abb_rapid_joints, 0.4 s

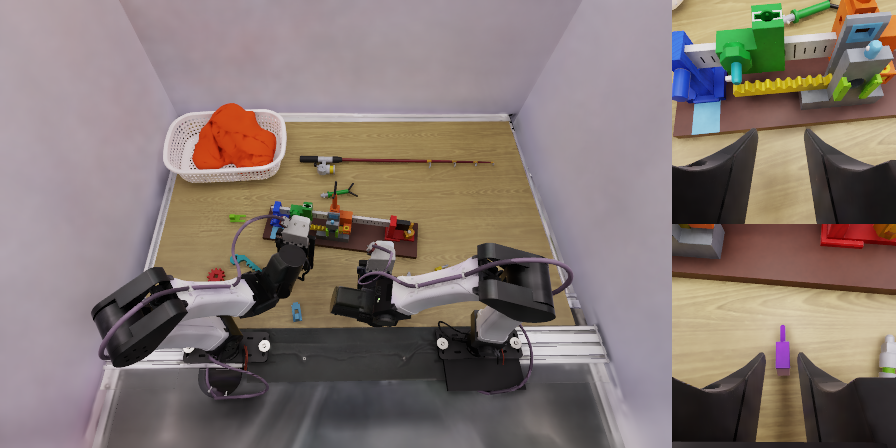R joints 80 96 45 -27 58 77, 171 -53 39, 85 -4 -52, -5 -100 0, 27. L joints -54 69 13 32 -37 -15, 251 125 75, 91 -23 -33, -25 -97 0, 41. Camera -183 49 938, 49 -1 -87, -1 -100 1
T_ROB_R: MoveAbsJ [79.9,95.8,44.6,-27.1,58.2,76.5], vmax, fine, tool0;
T_ROB_R: g_MoveTo 27.4;
T_ROB_L: MoveAbsJ [-54.0,69.3,12.7,32.0,-37.2,-15.2], vmax, fine, tool0;
T_ROB_L: g_MoveTo 41.2;

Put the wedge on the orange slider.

T_ROB_R: MoveAbsJ [79.2,96.7,42.4,-22.2,57.2,73.7], vmax, fine, tool0;
T_ROB_R: g_MoveTo 28.0;
T_ROB_L: g_MoveTo 41.8;
